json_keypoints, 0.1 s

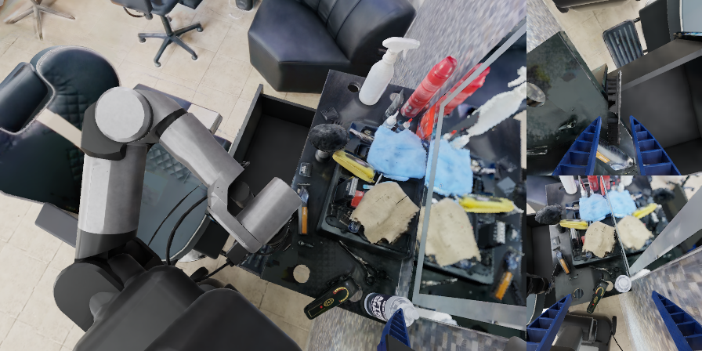R 249 -221 570, 59 6 -80, 14 -99 3, 102. L 273 60 240, 9 -1 -100, 11 99 0, 36. Camera 169 3 985, 27 21 -94, 62 -78 0
{"right": {"points": [177.3, -228.5, 666.5, 240.1, -160.6, 568.6, 257.0, -281.6, 571.8]}, "left": {"points": [262.1, 61.0, 359.3, 276.0, 88.0, 239.9, 269.8, 32.7, 239.6]}}

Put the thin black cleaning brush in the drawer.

{"left": {"points": [262.2, 61.6, 343.4, 275.9, 88.2, 223.9, 268.7, 32.9, 223.7]}}
